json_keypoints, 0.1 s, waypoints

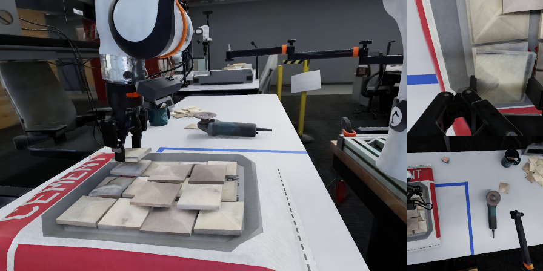R 599 34 113, 12 -2 -99, 7 100 -1, 63. Camera 307 488 310, 22 -92 -31, -97 -22 -6
{"arm": {"points": [584.2, 36.3, 231.9, 595.9, -7.0, 113.2, 601.6, 75.5, 112.4]}}

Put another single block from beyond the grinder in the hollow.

{"arm": {"points": [556.7, 111.0, 238.8, 574.9, 78.0, 119.9, 573.0, 146.3, 120.3]}}
